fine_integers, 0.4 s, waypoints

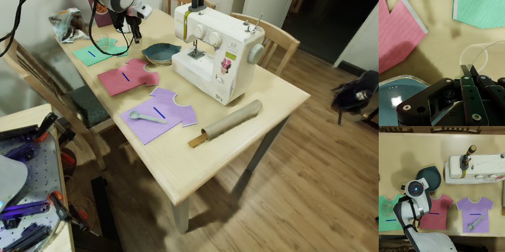R 599 541 72, 2 29 -96, 9 95 29, 4. Camera 351 -428 552, 32 53 -78, 86 -50 1
59927,54106,7244,1386,30964,4665,363

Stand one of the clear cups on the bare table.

59938,54546,6298,1510,30994,4146,0
